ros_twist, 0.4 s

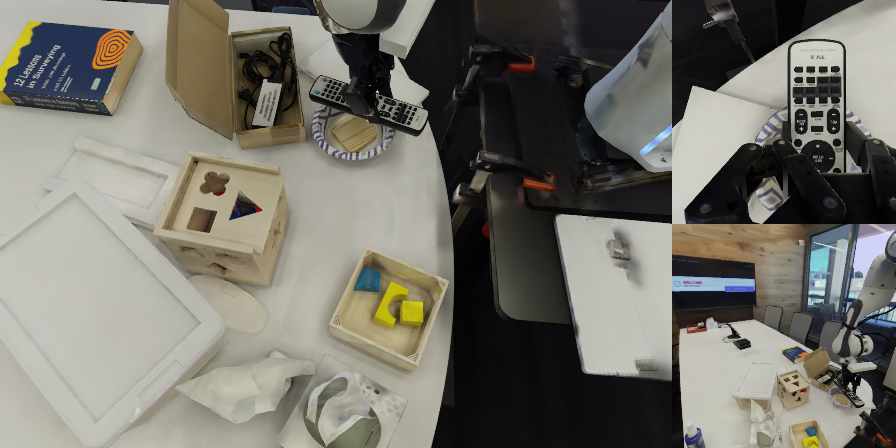R 351 -71 96, -31 11 -94, 35 94 -1, 50. Camera 385 441 679, 4 -44 -90, -100 -7 -1

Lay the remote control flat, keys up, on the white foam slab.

twist: {linear: {x: 0.016, y: -0.115, z: 0.001}, angular: {x: 0.00, y: 0.00, z: -0.20}}
gripper: {position: 0.011}
